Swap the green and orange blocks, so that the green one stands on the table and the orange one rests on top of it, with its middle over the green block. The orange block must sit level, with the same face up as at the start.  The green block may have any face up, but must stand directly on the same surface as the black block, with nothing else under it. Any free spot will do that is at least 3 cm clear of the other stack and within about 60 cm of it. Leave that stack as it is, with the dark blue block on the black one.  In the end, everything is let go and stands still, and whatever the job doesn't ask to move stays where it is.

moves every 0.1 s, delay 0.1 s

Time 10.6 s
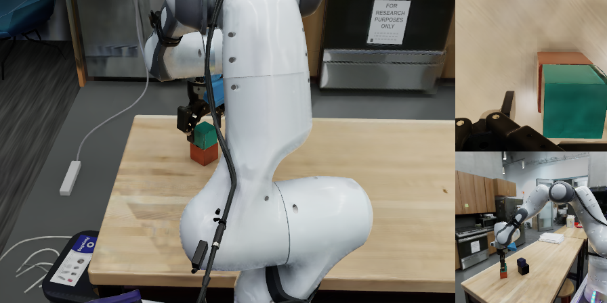C536 R487696537500600500430500428088e508566440

hold
R500499498499500500460
R500499499500500500460
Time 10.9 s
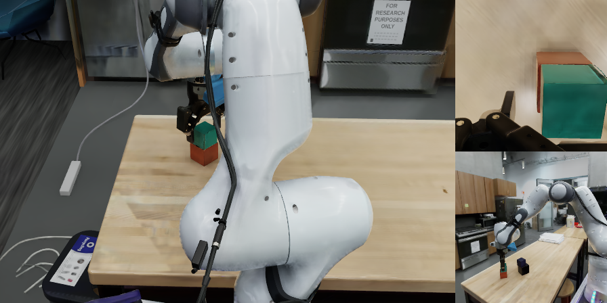C536 R487696537500600500430500429087e508566440

R500499499500500500460
R500499499500500500460
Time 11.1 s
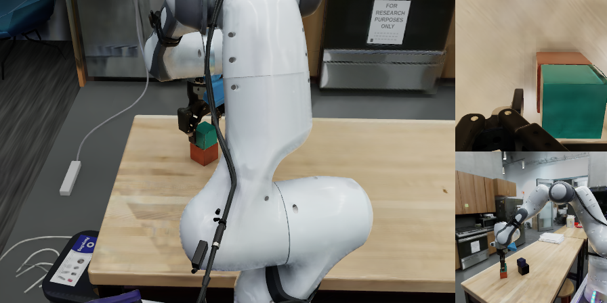C536 R487696537500600500430500429070e508566440

R500499499500500500460
R501499499500500500460
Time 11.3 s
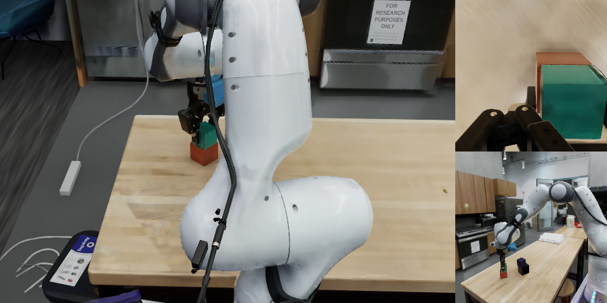C536 R487696537500600500430500429050e508566440

R501499499500500500460
R501499499500500500460
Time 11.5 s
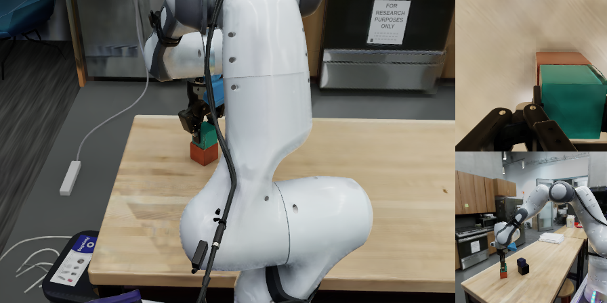C536 R487696537500600500430500429045e508566440

R501499499500500500460
hold
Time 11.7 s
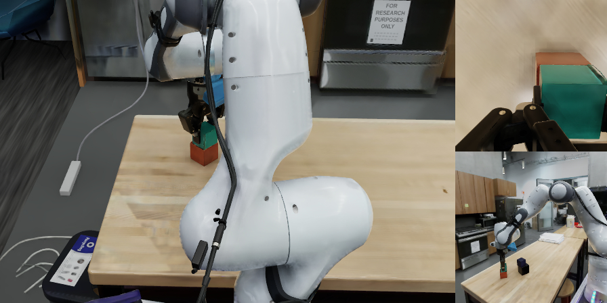C536 R487696537500600500430500429045e508566440

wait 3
R499493501
R498486502
R487479505
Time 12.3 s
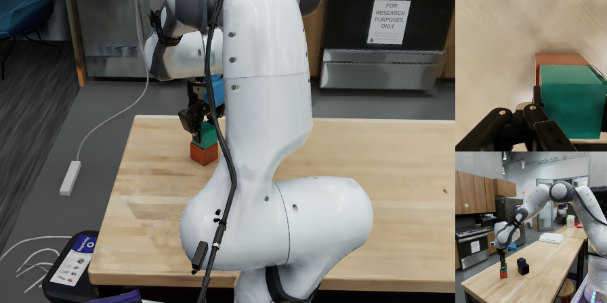C536 R487695537500600500430500429045e508565439

R476474507
R464480510
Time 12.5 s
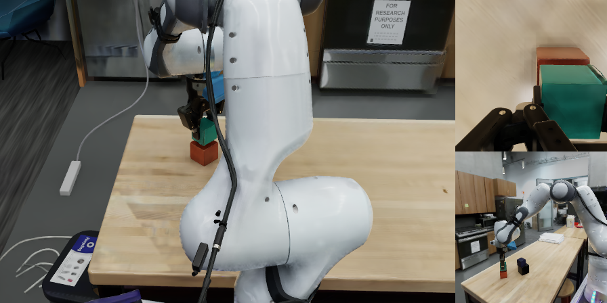C536 R486692537500600501430501429045e508565438

R456487514
R456496516
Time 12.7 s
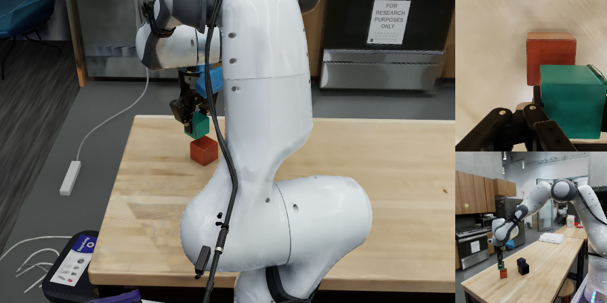C536 R481689538499600501430500429045e507564437

R463514517
R471527518
